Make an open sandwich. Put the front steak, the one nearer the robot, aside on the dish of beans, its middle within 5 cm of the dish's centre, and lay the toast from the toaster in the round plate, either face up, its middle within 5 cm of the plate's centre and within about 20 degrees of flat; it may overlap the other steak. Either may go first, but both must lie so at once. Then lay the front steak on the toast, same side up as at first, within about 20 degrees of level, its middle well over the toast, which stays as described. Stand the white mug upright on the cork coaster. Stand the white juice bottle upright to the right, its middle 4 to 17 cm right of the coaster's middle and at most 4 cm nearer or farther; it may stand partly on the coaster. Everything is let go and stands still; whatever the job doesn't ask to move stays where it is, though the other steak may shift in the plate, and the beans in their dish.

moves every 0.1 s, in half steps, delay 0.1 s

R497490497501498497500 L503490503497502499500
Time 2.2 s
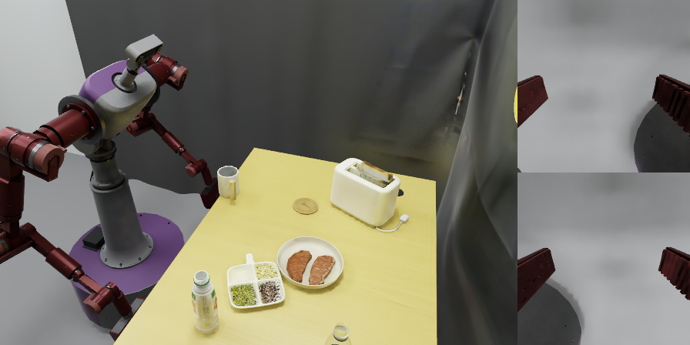C535 R387842462522597493464502407092e290727490 L440841658523597492467500406092e349719695 E500539

R496478489501496496500 L502480512497504499500
R488454485500490494500 L508458523494510496500
R483434483501484491500 L513438529490516495500
R477412477504480488500 L516416539487520494500
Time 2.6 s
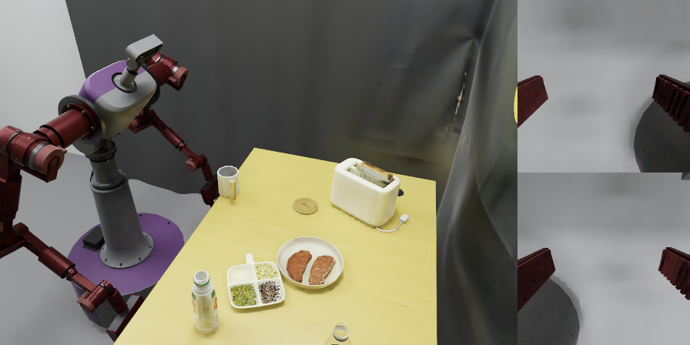C535 R385833461527596497472505404092e282723485 L442832661525596484460495408092e350714706 E500539

R473396473506476487500 L520400544485524493500
R473390472504474488500 L520396544485526495500
R473388473504474488500 L520394544488524496500
R475388471505474490500 L524392542488524496500
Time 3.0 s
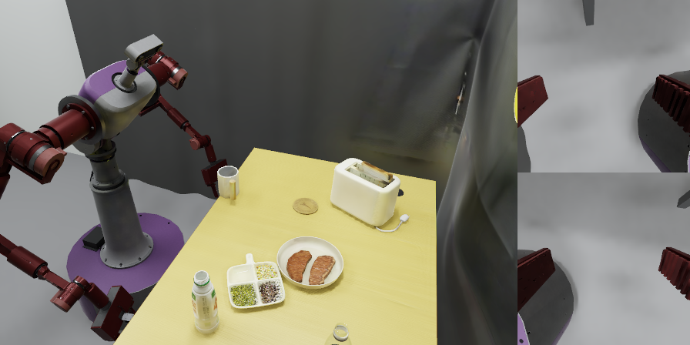C535 R380813458536593507489511401092e269712472 L446812667525592470445487417092e355700727 E500539

R477386472505474492500 L523392541488526496500
R482384473504476494500 L527390539489524498500
R483384472504474494500 L527390539492524501500
R488384472504474494500 L529388534494524500500
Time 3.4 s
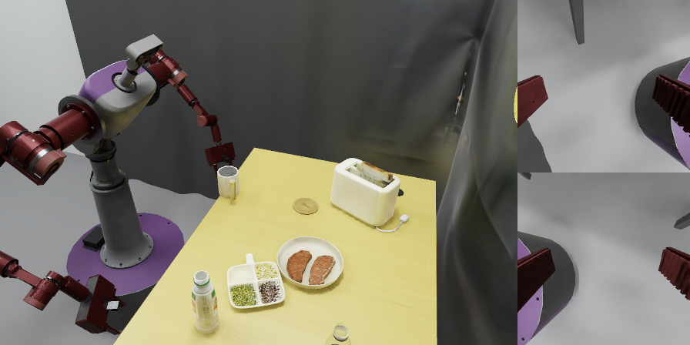C535 R375785452539590520512517402092e260693454 L452785675519587455429481432092e371672751 E500539

R490384474503476497500 L531388532494524500500
R497382475502474499500 L532388529494522502500
R501380474502474499500 L537386525495520504500
R508382476501476502500 L540386517499520504500
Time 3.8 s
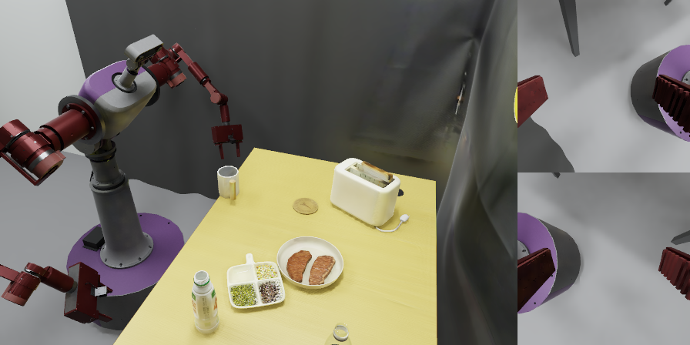C535 R374759447536588530530520407092e259679439 L459760680510585448418477447092e384650760 E500539

R515382477499476503500 L545386513501518504500
R525382480499476503500 L551388507503516503500
R531382480497476503500 L556386501506514504500
R544384482495478504500 L564388494508512504500
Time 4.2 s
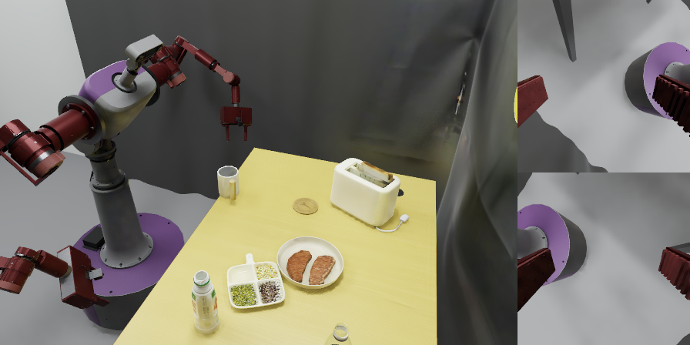C535 R377734444526589536546522414092e268665423 L469736681501586449413475457092e393640761 E500539

R554386485493480505500 L570392487511510502500
R563390486491480503500 L575398477513506500500
R569394490490482502500 L578404470515502499500
R576398494489484500500 L583410464516498498500
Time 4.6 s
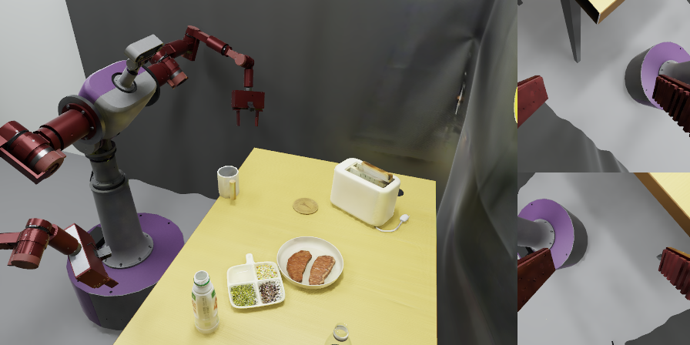C535 R390711441519592535557519420092e286643407 L485714677498590456412477458092e412625757 E500539

R584404497489486500500 L586414456516496496500
R592412501487488498500 L587424452517492494500
R595416504486490497500 L587430447517490494500
R598422507487492494500 L588436443516488492500
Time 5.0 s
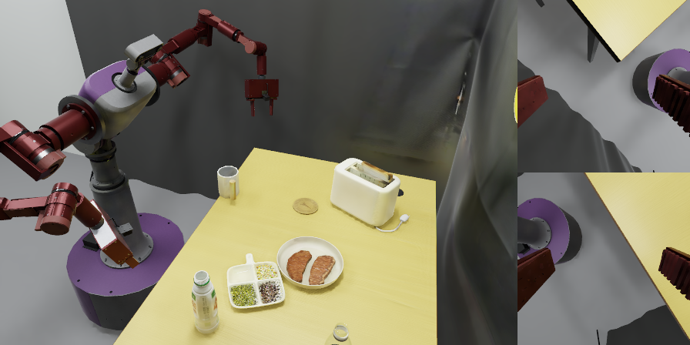C535 R410691441518594529563512424092e307616401 L503697668503595467415485450092e430605746 E500539

R601426510487494494500 L589442440515486488500
R587440511489494493500 L575452448513488489500
R572454510491496493500 L560464455512490491500e541446432
R550468508494498494500 L542476468508494493500
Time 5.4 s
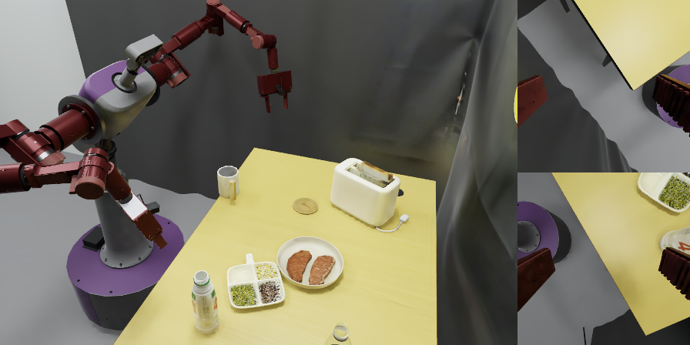C535 R427679442521595523566504425092e322603403 L518687658512596476420496441092e441593734 E500539

R529482504496498495500 L527486480504496494500
R516490503 L512494491
R505496502 L503498497
hold
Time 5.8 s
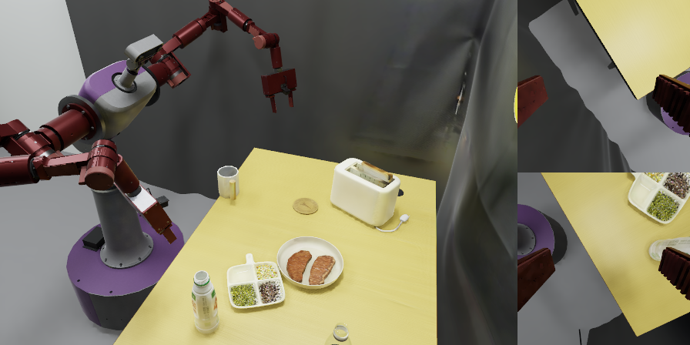C535 R432676443523595522567501425092e327600404 L523685654516597479421499438092e445588728 E500539

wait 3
B505501499
B510501497
B514502496
B518503495
B519503495
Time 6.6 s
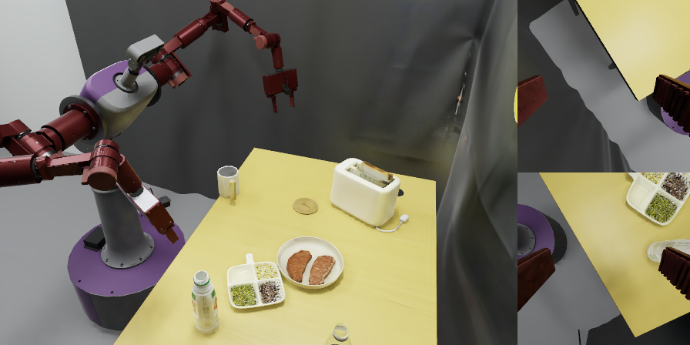C535 R434676442523595522567501425092e329600403 L525685653516597479421500438092e447588727 E500539

B519504494
B519504494
B519504494
B519504494
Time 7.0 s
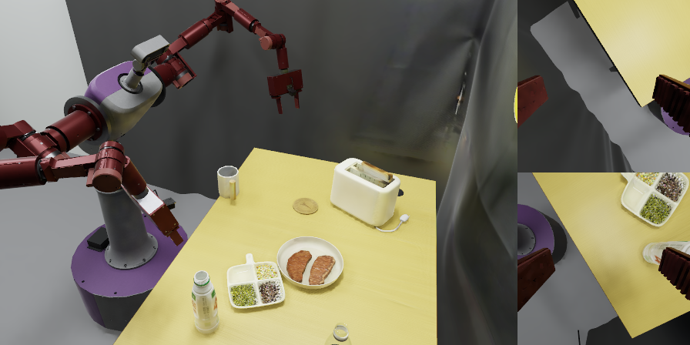C535 R438676440524595521566501425092e332600402 L531685650515597479421500439092e453588725 E500539

B519503494
B519503494
B519504494
B519504494
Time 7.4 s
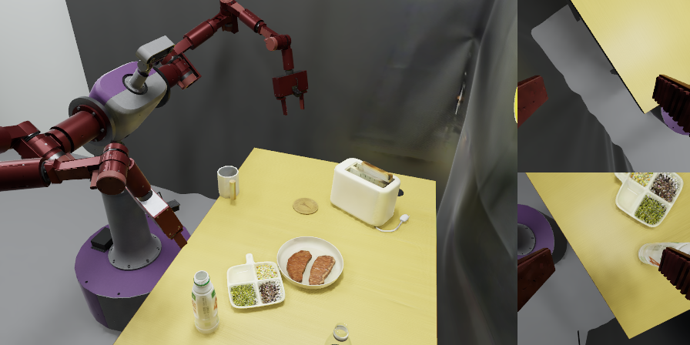C535 R441676438524595521565501424092e335600401 L536685647515597479420500440092e460588722 E500539

B519504494
B519504494
B519504494
B519504494
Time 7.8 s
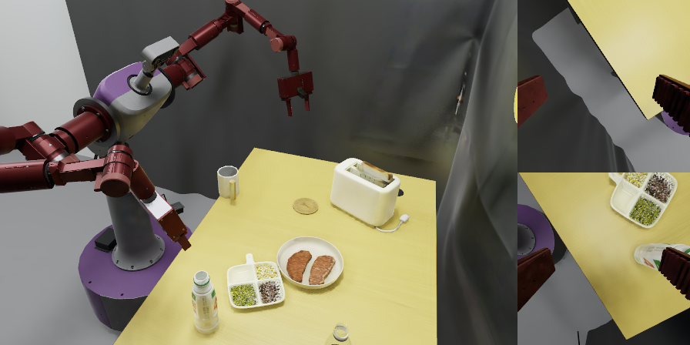C535 R444676436524595521564501423092e337600401 L542685644515597479419500441092e466588720 E500539

B519504495
B519504495
B519504494
B519504494
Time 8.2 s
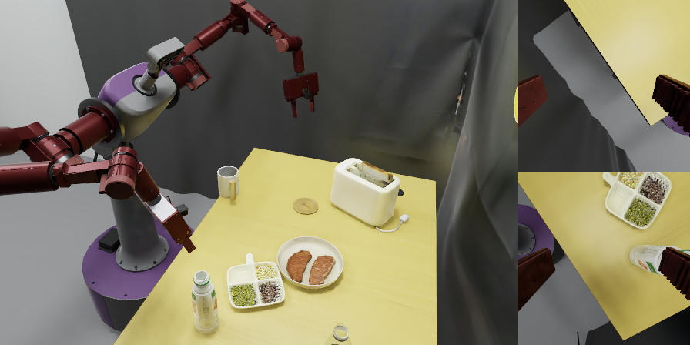C535 R447676434524595521563501423092e340600400 L547685641515597479419500442092e472588718 E500539

B519503494
B519503494
B519503494
B519504494
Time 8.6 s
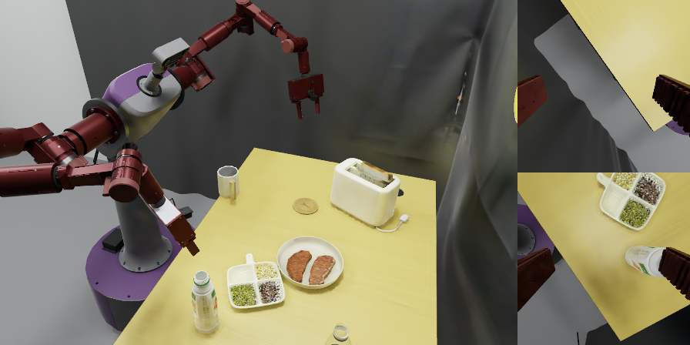C535 R450676432525595520562501422092e343600399 L552685637515597478418500443092e478588715 E500539

B519504494
B519504494
B519504494
B519504494
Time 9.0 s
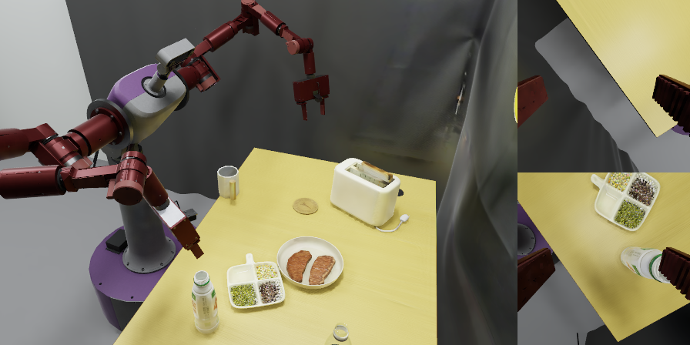C535 R453676429525595520562501421092e345600397 L558685634514597478417500444092e484588712 E500539

B519504494
B519504494
B519504494
B519504494
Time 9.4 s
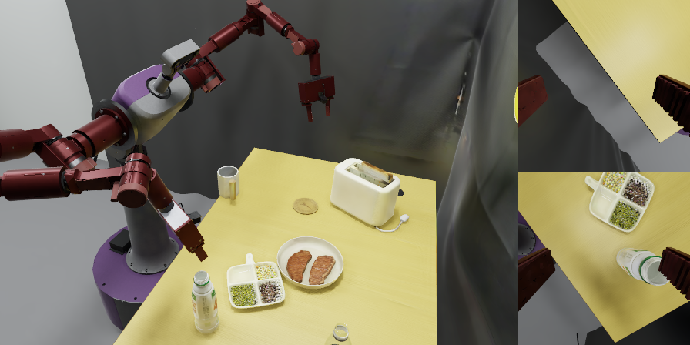C535 R456676427525595520561501421092e348600397 L562685631514597478417500445092e490588710 E500539

B519504494
B519504494
B519504494
B514503496
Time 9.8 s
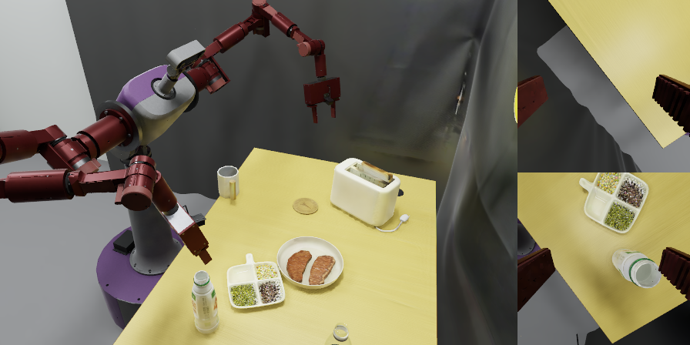C535 R459676425525595519560501420092e350600396 L567685627514597478416500446092e496588708 E500539

B509502498
B505502499
hold
hold
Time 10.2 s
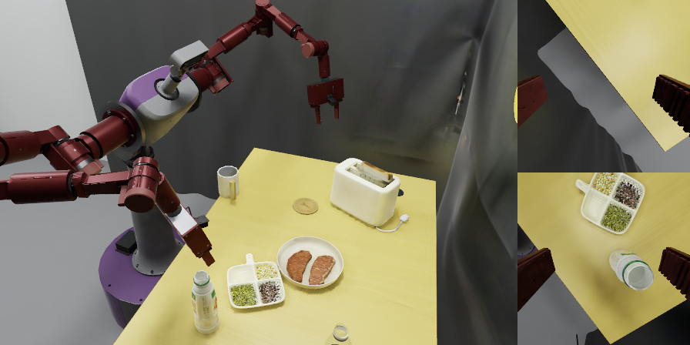C535 R460676424525595519559501420092e352600395 L570685626514597478416500446092e499588706 E500539

hold
hold
R511500504499498503481 L506494489500498500460
R519500509499494503481 L512490479500498500460
R540512519496490502494 L524488453497498499472
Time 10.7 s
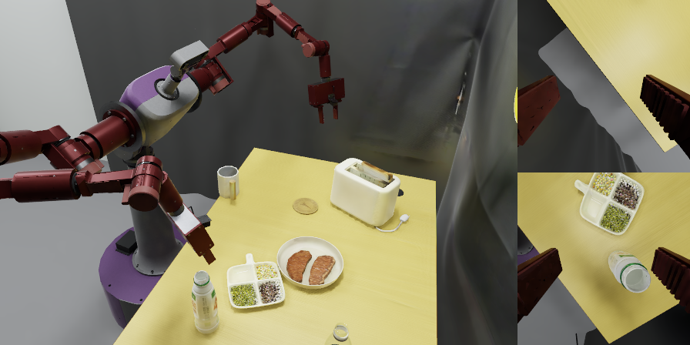C535 R463676425524595519561500421075e358599395 L572684624514597478416500445056e502587702 E500539

R559524527496486502500 L536486430497496499486
R576538539495482504500 L543486404499496498495
R589546549494480505500 L548486387496494497500
R592550554494476505500 L547488379496494497500
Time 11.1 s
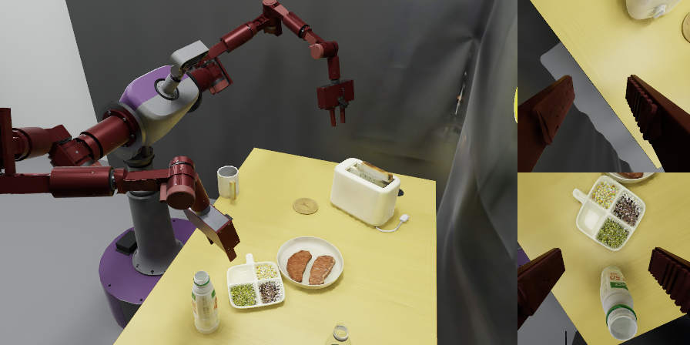C535 R479683432520596518571499429074e377597398 L581680605517596477419500441044e510584687 E500539

R593554556494476507500 L544488378496494497500
R592556559493478508500 L541488375496494497500
R590556559492478506500 L539490376496494497500
R588556560494478505500 L537490372496494497500
